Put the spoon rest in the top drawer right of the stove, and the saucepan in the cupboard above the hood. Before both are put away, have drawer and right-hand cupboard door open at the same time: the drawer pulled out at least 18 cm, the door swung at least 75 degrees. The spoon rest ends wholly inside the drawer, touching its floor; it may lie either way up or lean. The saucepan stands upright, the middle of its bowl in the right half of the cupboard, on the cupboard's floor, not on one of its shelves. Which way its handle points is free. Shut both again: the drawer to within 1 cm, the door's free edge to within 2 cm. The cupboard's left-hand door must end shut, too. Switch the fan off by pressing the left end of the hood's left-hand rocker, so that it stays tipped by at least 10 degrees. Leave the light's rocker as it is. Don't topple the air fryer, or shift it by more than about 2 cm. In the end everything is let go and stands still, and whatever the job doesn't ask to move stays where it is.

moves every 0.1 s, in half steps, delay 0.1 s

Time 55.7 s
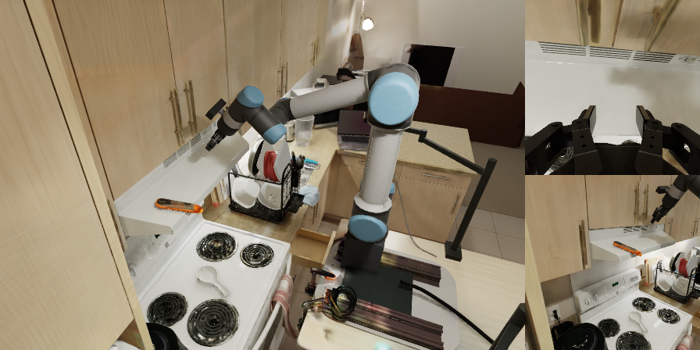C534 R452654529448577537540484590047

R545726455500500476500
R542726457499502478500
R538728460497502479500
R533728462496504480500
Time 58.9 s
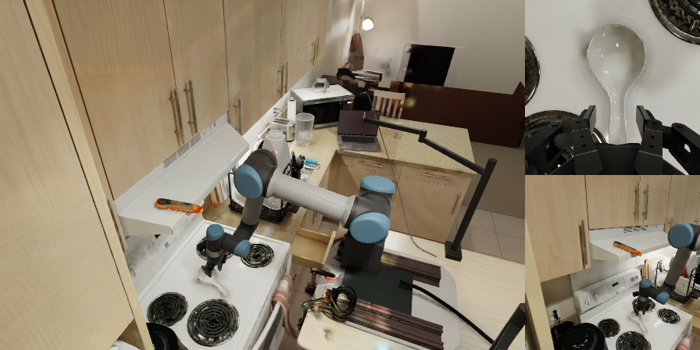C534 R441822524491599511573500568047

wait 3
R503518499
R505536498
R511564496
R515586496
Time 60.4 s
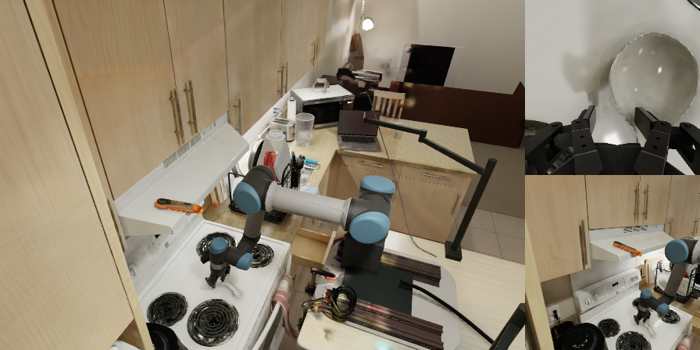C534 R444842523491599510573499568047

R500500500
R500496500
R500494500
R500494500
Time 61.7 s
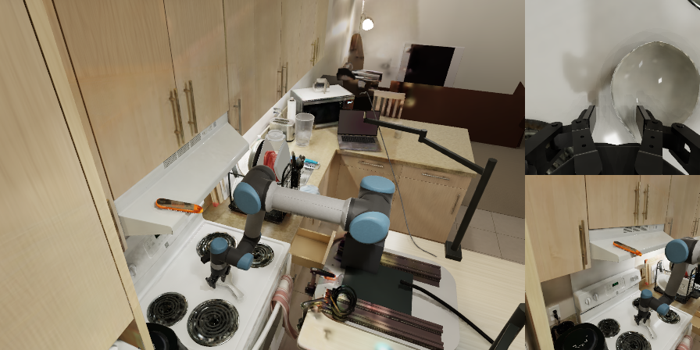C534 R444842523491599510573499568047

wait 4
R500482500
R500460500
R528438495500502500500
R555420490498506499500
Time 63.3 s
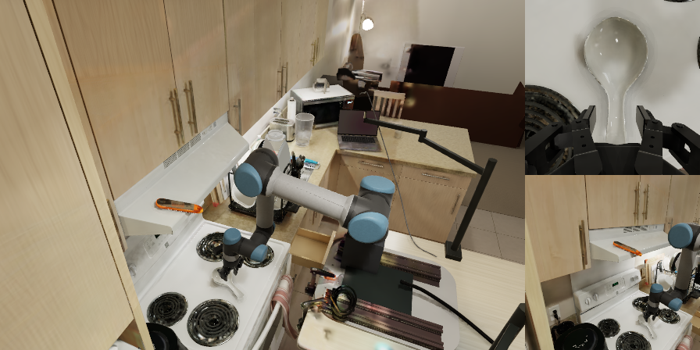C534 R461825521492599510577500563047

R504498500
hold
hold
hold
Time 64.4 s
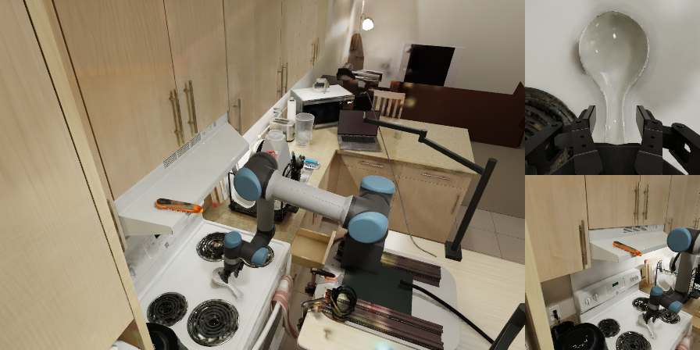C534 R460832521492599511578500563047

R504584495
R504566495
R506546496
R506530496
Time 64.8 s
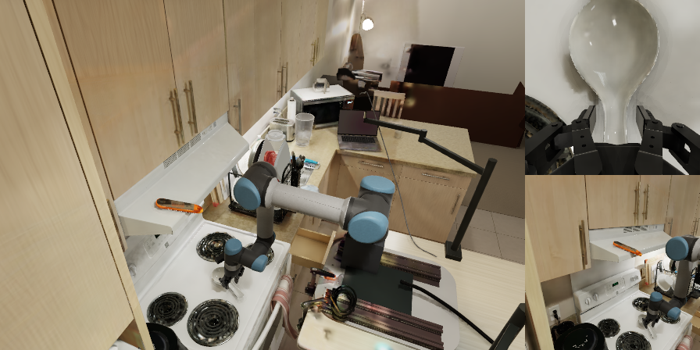C534 R460842521492599511578500563047

R506520496500500500460
R504514495500500500460
R504510495500500500460
R503508497
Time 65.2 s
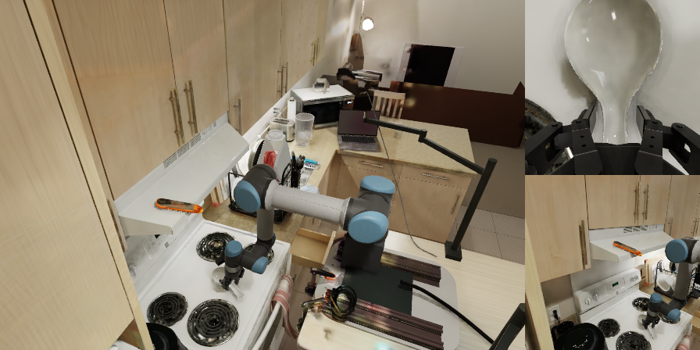C534 R461844521491599511578500563042

R503504497500500500463
R503500497500500500472
R503500497501500498472
R503500497499500497472
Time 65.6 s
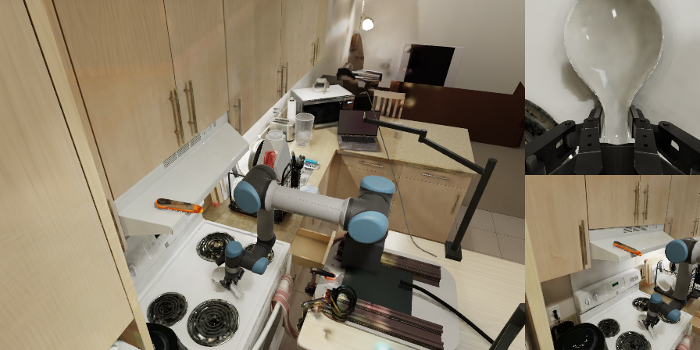C534 R461844521491599511578500562028

R503500497
R503500497
R503500497
R503500497
R503500497
R503500497
R503500497
R503500497
R503500497
R503500497
R503500497
R503500497
R503480497
R503460497
R506440501
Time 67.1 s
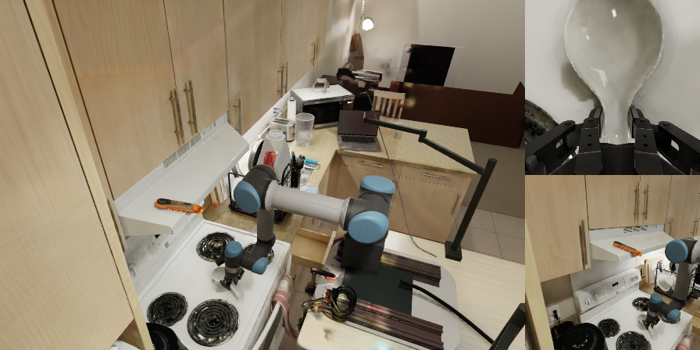C534 R461844521492599511578500562028

R506422507
R524418533500504500490
R545418560499508502490
R575432596499514502490
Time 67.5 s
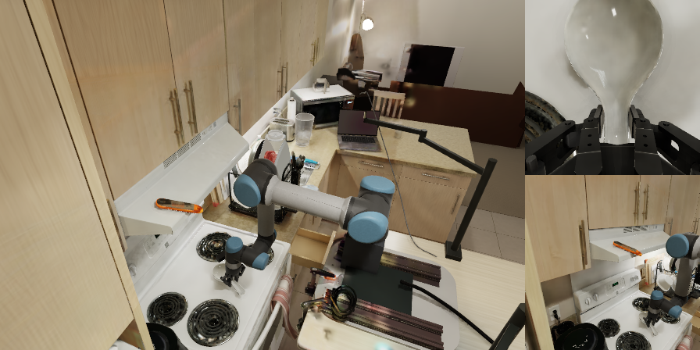C534 R463836522493599511579499562028

R602446624499520502490
R623462645500522500490
R635474657500524500490
R644482661500526500490
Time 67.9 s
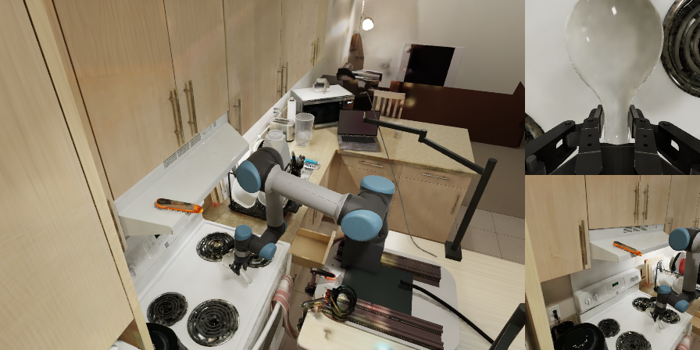C534 R474831535493599511583499556028

R648488663500526500490
R652492662500526500490
R655494661500526500490
R659498657500526500490
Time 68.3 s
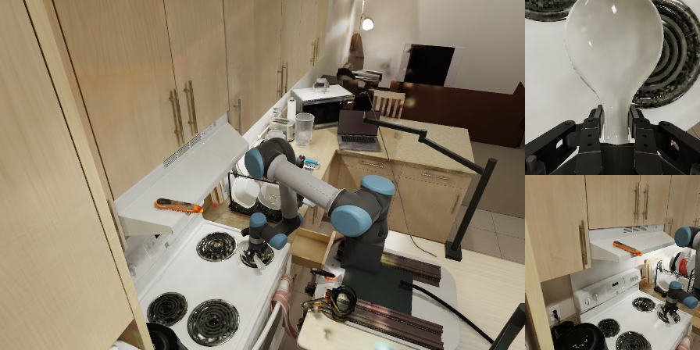C534 R494830557495599512589499546028

R663500654498526499490
R667504649498526499490
R670506648496524498490
R672510643495524496490
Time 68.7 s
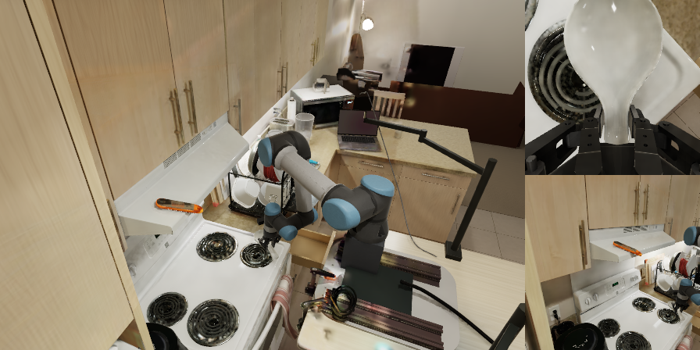C534 R511830574496599512593499537028

R673512641495522496490
R675522636494518495490
R676530634492516494490
R676546629493512497490
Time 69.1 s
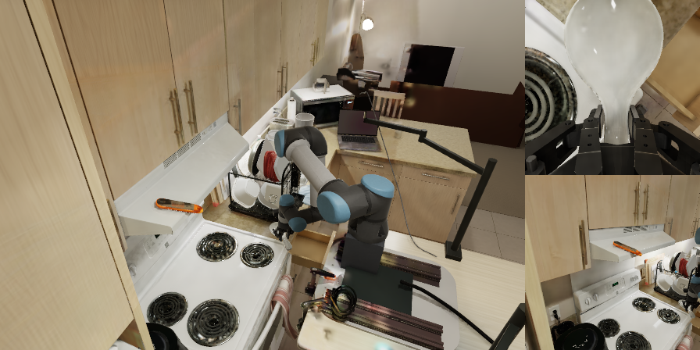C534 R534832594500599510596497527028

R676560625494510499490
R676576610497508503490
R678588597502506505490
R667590577506504507490
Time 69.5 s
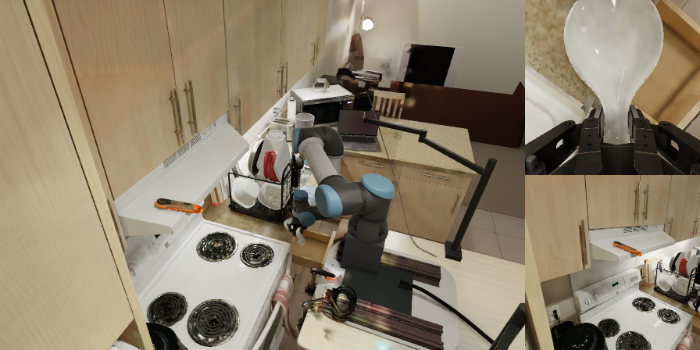C534 R553839607501600508597497524028

R658590559508502506490
R630576542508500506490
R606564529509500504490
R571542517507500503490
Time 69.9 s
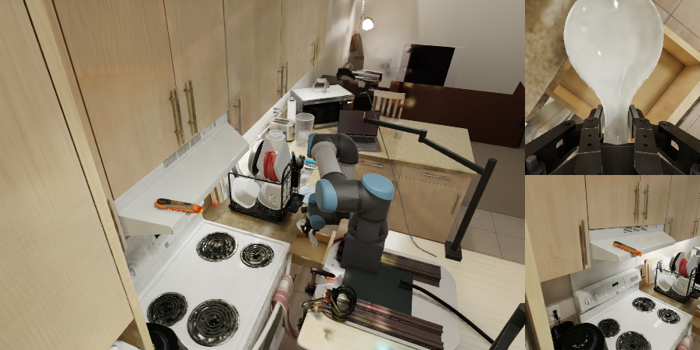C534 R571850615498599511597499522028

R544526509
R522512506
R510504502
R504500502
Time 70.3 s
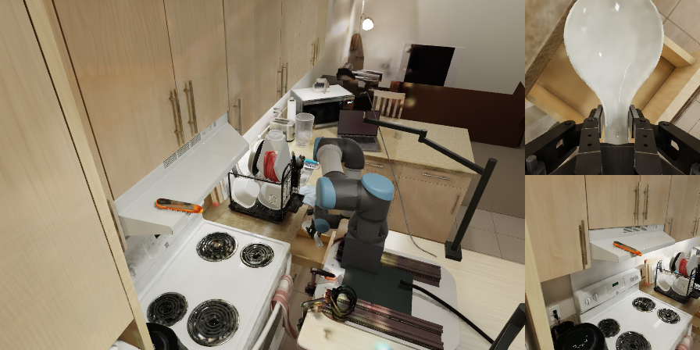C534 R578854616498599513597499522028

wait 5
R500520500
R500540500
R500570500
R501596498
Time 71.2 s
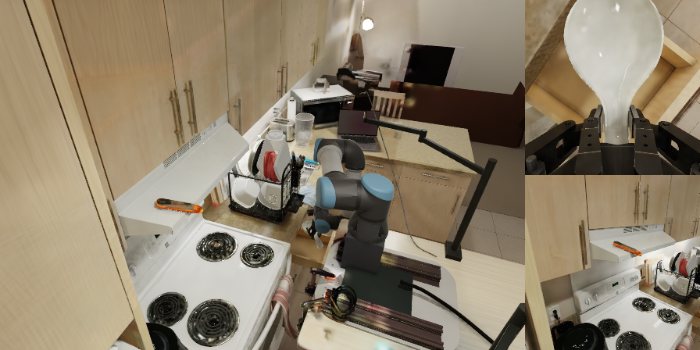C534 R579856616497599514597500522028

R501614498
R501624498
R501626498
R499626497
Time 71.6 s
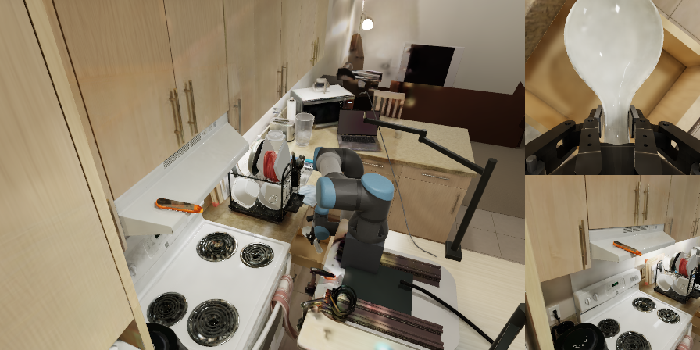C534 R579868616497599514597500522028

R500612496
R500598496
R500576496
R499558497
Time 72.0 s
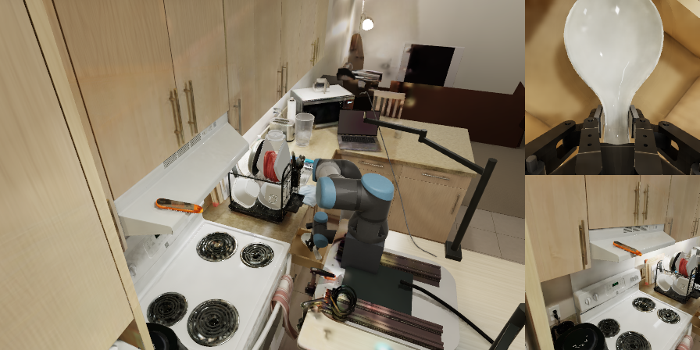C534 R579882616497599514597500522028

R499540497500500500515
R499524497500500500515
R499514497500500500515
R499508497500500500515
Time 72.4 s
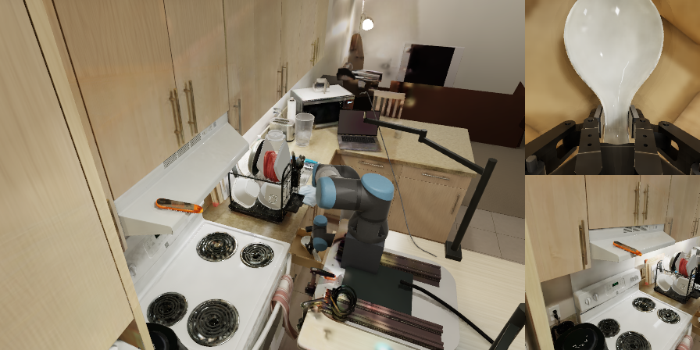C534 R579887616497599514597500522028

R501506498500500500514
R501504498
hold
hold
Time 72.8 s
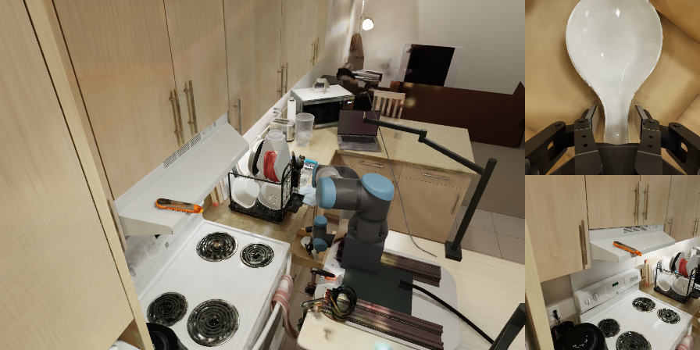C534 R579887616497599514597500522043

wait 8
R500476500
R500452500
R507422503499492506488
R516396508498484514488
R536394512498470528479
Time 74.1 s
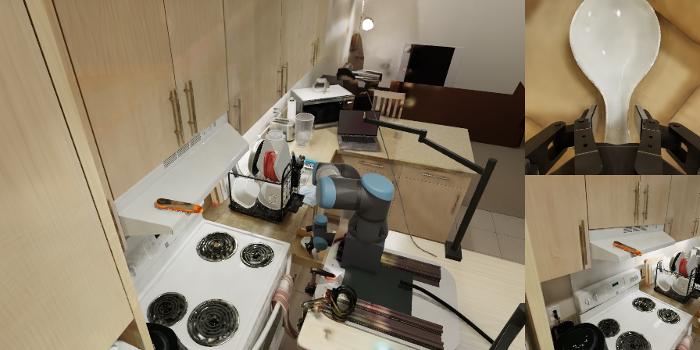C534 R579882615496599513597501524043

R553398513498456539479
R567410513502446547482
R575420510506442553486
R581432506513440554488
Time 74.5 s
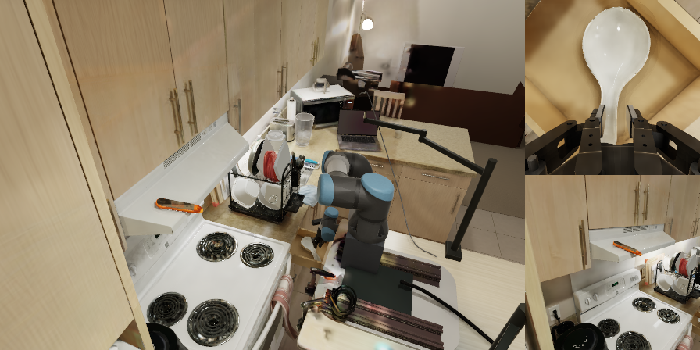C534 R584872616480598510591515539023

R584442504517442554491
R587454498525444551490
R591464493530446549491
R591480489536448547490
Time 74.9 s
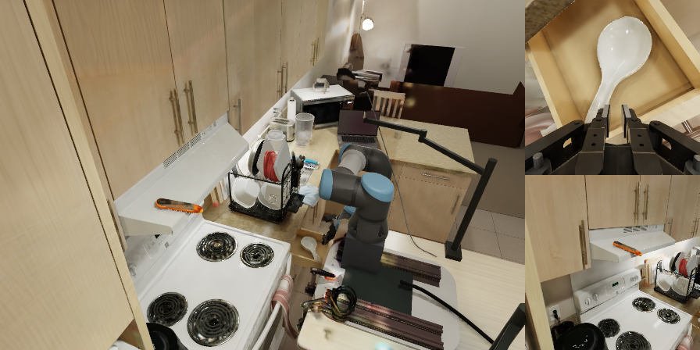C534 R595865615454589507571532563013

R591494484539450544491
R588510481545452541490
R583526477549454538491
R574542473554456536494
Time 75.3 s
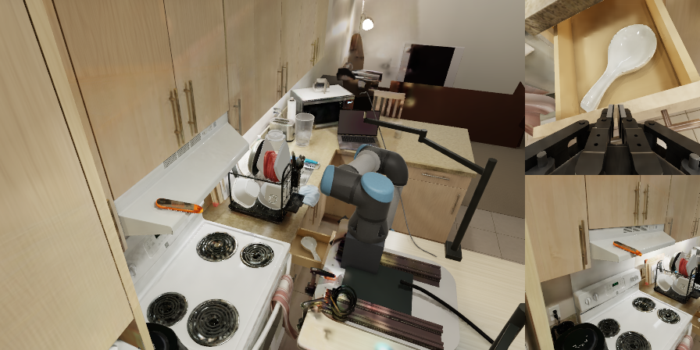C534 R606865613437577508549531581004

R567554469557458533500
R553562471557464529500
R543566474557468524500
R530560478549476518500
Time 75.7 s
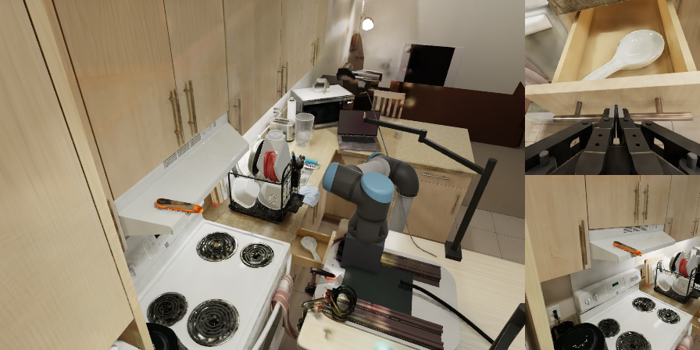C534 R613872609425565513531516594001

R519552482542482515500
R510536487529488509499
R506522492517492506499
R502512496510496502499
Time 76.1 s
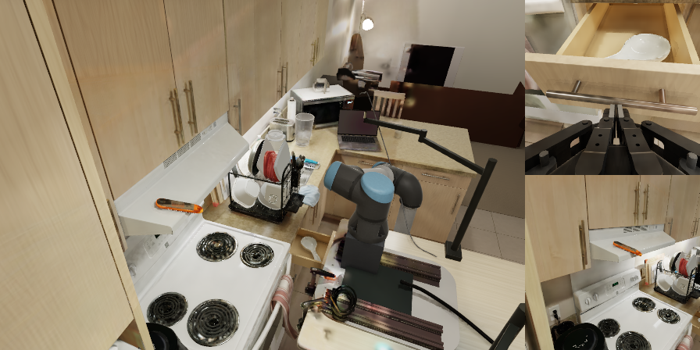C534 R615877608421559517523503597001

R501506498
hold
hold
hold
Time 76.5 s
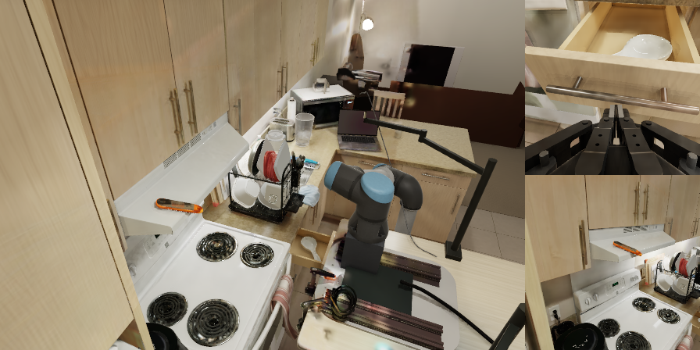C534 R616878607420558518522500598001

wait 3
R497500503
R494502504
R486502507
R478502510
R475500511
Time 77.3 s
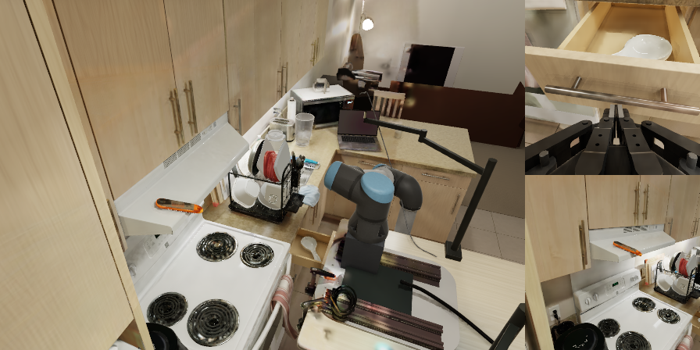C534 R615878607420558518522500597001

R474500512
R469500514
R463500514
R450500519
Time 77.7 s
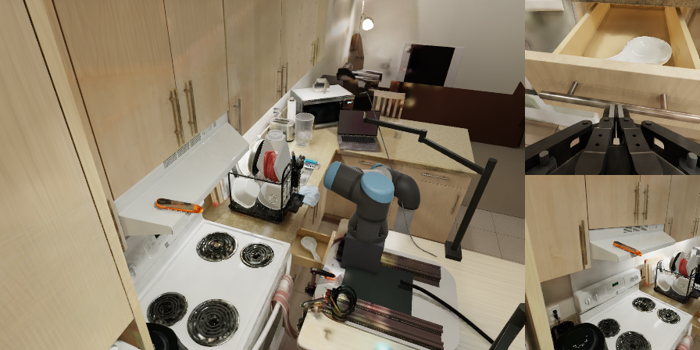C534 R612878609420558518522500597001

R436500524
R420500531
R406500536
R393500541
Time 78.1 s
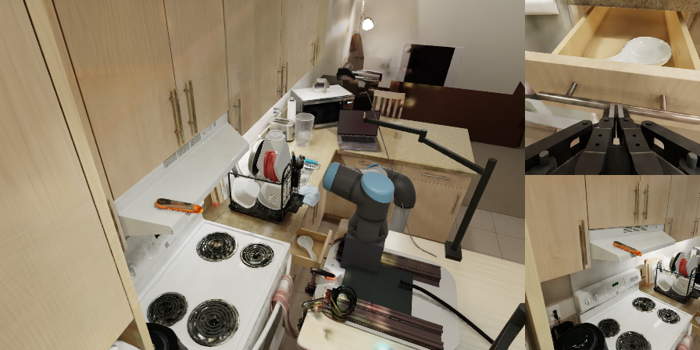C534 R606878612420558518523500597001

R382500547
R372500549
R366500553
R363500554
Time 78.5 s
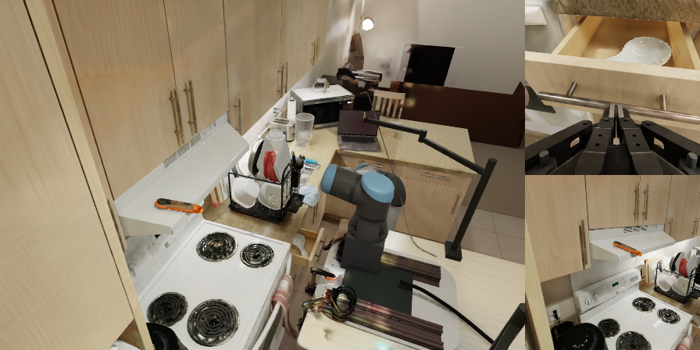C534 R593878618420558518523500597001

R360500555
R364500552
R367500551
R377500547
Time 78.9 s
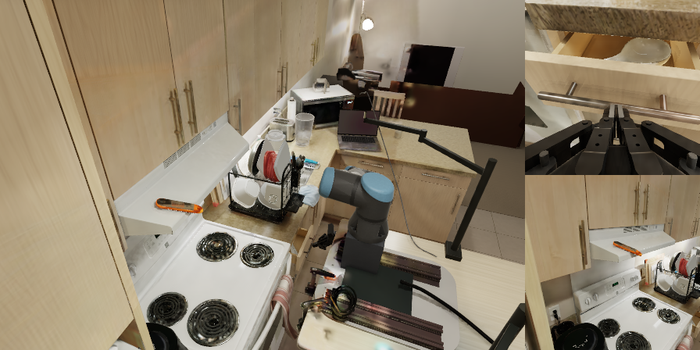C534 R575878625420558518523500597001

R385500544
R402500536
R413500531
R432500524
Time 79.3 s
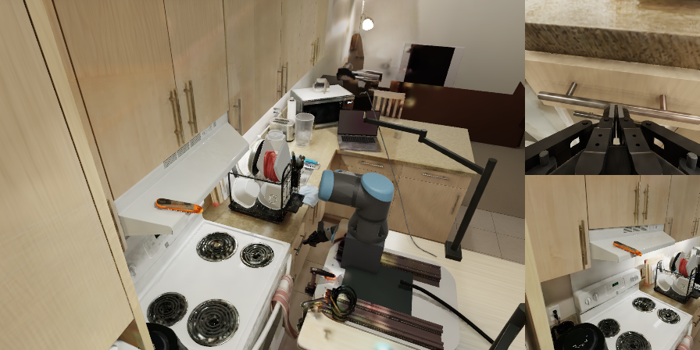C534 R563878630420558518523500597001

R449500516
R465500510
R478500505
R487500500
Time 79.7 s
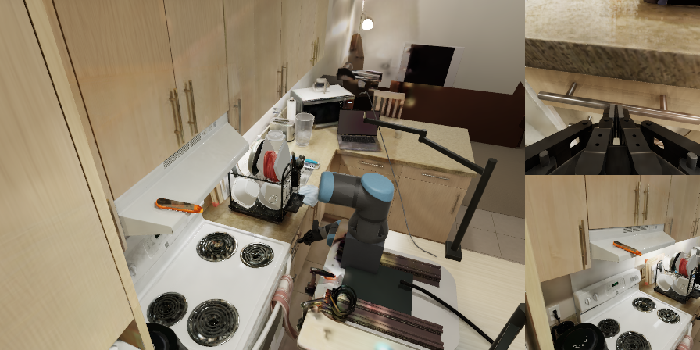C534 R557878633420558518523500597001

R491500500
R492500498
R495502497
R496502498
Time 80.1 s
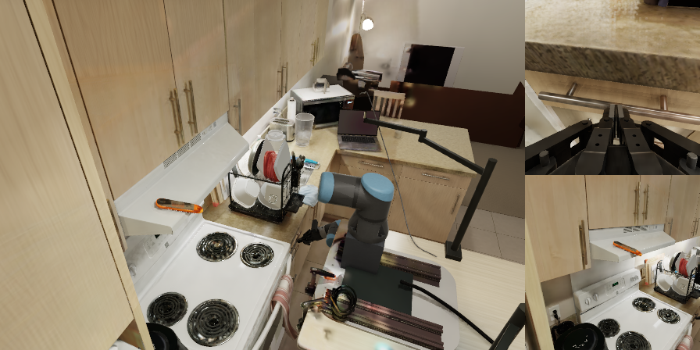C534 R556878633420558518522500597001

hold
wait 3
R506500496
R510498493
R520494489
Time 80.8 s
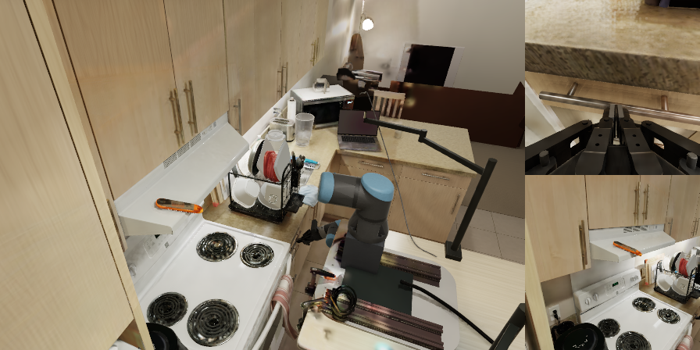C534 R555878633420558518522500598001

R532488488
R556468484500500500540
R574452477500500500540
R592434472500500500540
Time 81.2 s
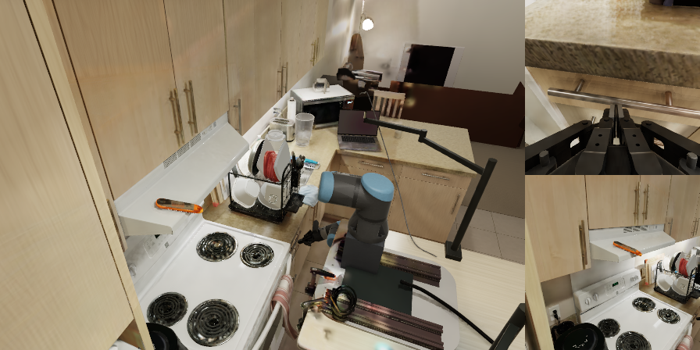C534 R558877630420557518522501598001

R605422467500502500540
R599426471500502500540
R589432475500502500540
R565450484501500498540
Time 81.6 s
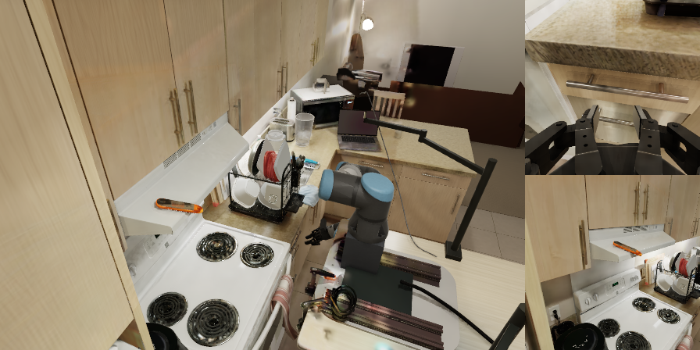C534 R568870626420557518522501598041

R544466491501500498540
R529480498503500499538
R519488502503500499525
R515492505501500498511
